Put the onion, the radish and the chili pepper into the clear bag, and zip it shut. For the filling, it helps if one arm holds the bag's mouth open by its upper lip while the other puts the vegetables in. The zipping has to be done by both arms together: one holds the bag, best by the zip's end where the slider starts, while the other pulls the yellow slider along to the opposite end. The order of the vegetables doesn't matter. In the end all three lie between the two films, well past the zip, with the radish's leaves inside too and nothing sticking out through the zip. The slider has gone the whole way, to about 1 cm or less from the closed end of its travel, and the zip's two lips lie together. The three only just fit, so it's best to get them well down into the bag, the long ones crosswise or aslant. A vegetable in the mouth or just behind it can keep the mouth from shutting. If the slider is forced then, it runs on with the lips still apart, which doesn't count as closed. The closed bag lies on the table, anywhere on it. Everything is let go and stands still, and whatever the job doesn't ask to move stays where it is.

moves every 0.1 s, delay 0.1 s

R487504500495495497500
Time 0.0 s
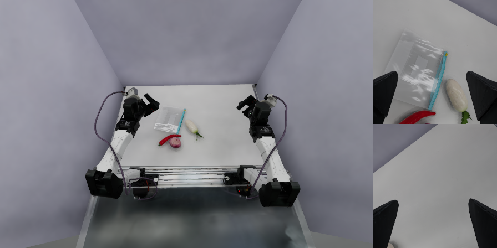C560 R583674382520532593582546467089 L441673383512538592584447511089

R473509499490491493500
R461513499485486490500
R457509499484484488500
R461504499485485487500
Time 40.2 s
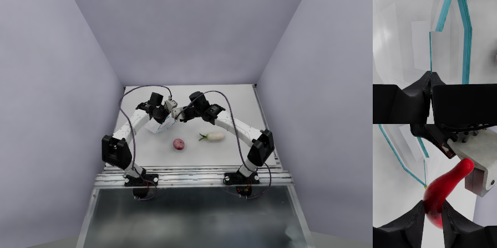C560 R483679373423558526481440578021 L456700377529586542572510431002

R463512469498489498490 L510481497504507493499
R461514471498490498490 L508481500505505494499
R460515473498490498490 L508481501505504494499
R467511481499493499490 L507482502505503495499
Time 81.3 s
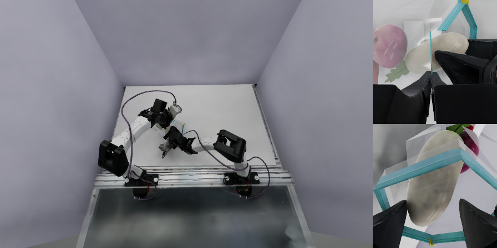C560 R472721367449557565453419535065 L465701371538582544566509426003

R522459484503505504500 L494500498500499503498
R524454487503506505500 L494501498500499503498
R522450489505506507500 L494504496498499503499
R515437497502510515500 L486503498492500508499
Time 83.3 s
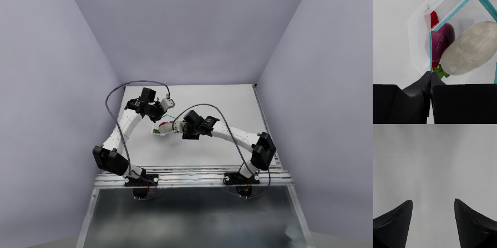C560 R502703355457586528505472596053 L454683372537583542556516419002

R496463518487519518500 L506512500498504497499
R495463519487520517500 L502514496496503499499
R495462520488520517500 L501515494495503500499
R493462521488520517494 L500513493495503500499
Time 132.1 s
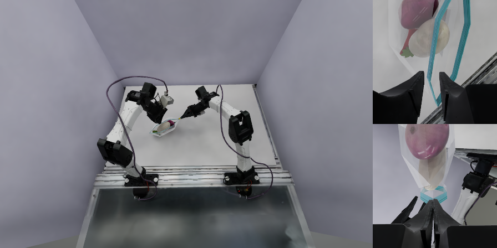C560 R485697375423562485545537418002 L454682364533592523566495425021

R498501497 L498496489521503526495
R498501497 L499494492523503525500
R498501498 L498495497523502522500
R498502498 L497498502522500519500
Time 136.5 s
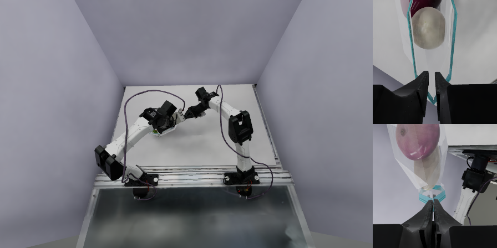C560 R486697373424562481546531417003 L457686357502590544548538421010

R495499508507500503497 L501497504503499499500
R495498508507500503497 L502498503
R495499508507500503497 L502498502
R495499508507500503497
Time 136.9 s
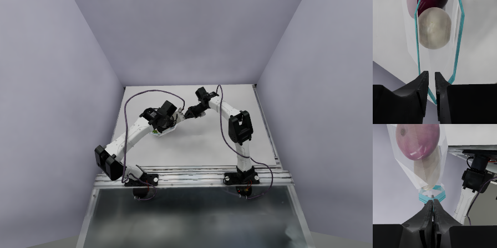C560 R486697373424562481546531417003 L457685358501589546549540423010

R495499508507500503497
R495499508507500503497
R495499508507500503497
R495498508507500503497 L502502497500503502500
R495499508507500503497 L504505495500505504500
R495499508507500503498 L503511498500505504500
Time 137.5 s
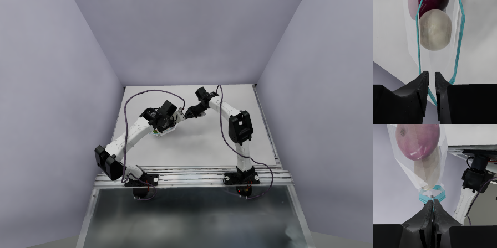C560 R486697373424562481546531417003 L458685358502588547549540423010

R495499508507500503498 L498516501500503503500
R495498508507500503498 L493522505499501503500
R495499508507500503498 L491522507499501503500
R495499508507500503498 L494519508
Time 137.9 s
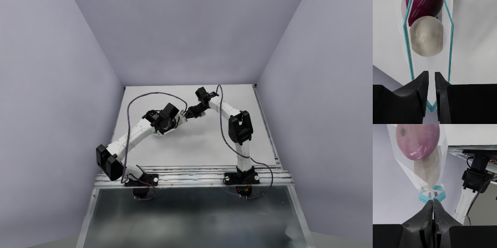C560 R486697373424562481546531417003 L459689357502588547546541421010

R495499508507500503498 L495517510
R495499508507500503498 L499514509
R495498508507500503498 L502513509
R495498508507500503498 L504513508498501503500
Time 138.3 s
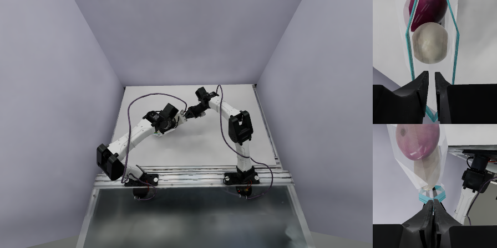C560 R486697373424562481546531417003 L459691360503587549546542422010

R495499508507500503498 L505513508497501503500
R495499508507500503498 L506511508498501503500
R495499508507500503498 L507507509
R495499508507500503498 L507504508
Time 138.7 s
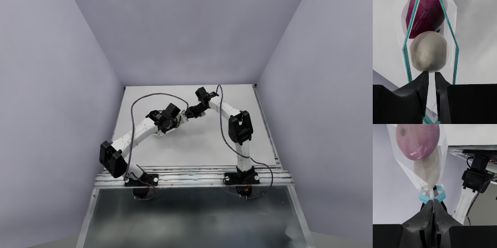C560 R486697373424562481546531417003 L461693362502588547546542421010

R495499508507500503498 L507504508
R495499508507500503498 L508505508
R495498508507500503498 L508506507
R495498508507500503498 L506506505
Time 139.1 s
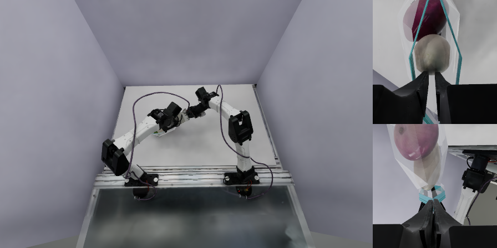C560 R486697373424562481546531417003 L462693363501588548546542422010

R495498508507500503498 L504506503
R495498508507500503498 L504506503
R495498507506500503498 L504506503
R495498507506500502498 L504506502
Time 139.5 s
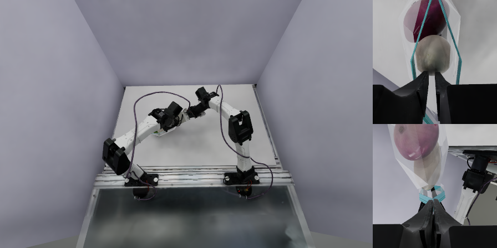C560 R486697373424562481546532417003 L463693364501588548545543422010

R495498506506500502498 L504506502
R496498506505500502498 L504506501
R496498506505500502498 L503506501
R496498506505500502498 L502506501
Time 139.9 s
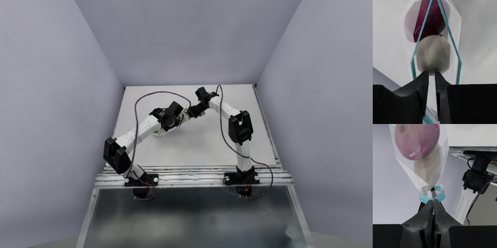C560 R486698373424562482546532417003 L463693365499588548545543422010

R496498505505500502498 L502505500
R496498504504500502498 L502505500
R497498503503500501498 L502505499
R498498502 L503505498
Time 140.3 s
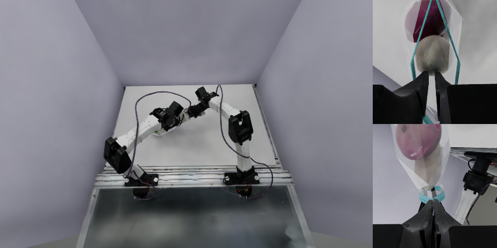C560 R485698374423562483546534418003 L463693365499587549545544422010

R498498502 L502505498
R498498502 L502505498
R498498502 L502505498
R498498501 L502505498
R498498501 L502505498
R498498501 L502505498
R498499501 L502504497
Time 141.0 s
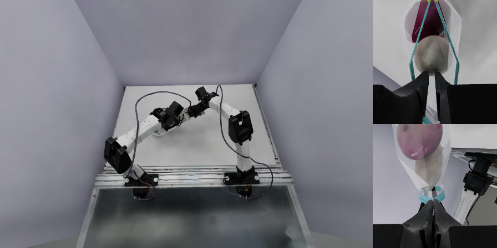C560 R485698374423562484546535418002 L463693365499587549545544422010

R499499500 L502504497
L502504497
L502504497
L501504497
